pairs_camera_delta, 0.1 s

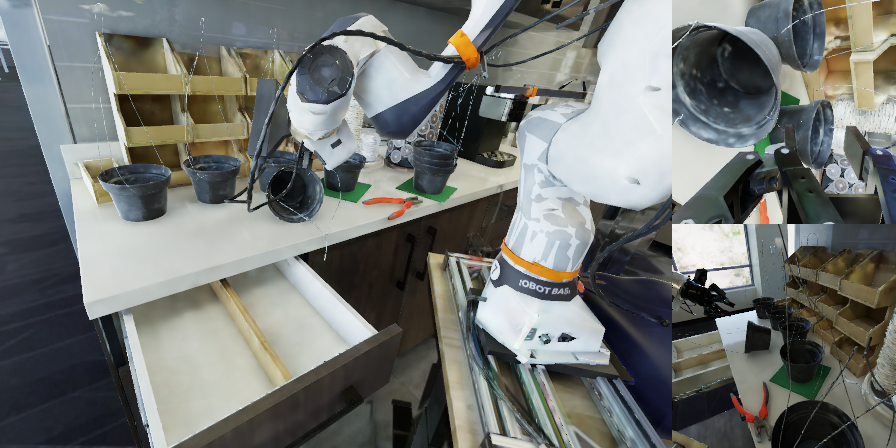R -66 -174 723, -16 1 99, 13 -99 3, 40. Camera 396, 9 -88 -47

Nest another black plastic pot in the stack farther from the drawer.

position x=-42 y=+30 z=+5 rotation rx=+7.5 ry=-1.5 rz=-24.2 grip=-1
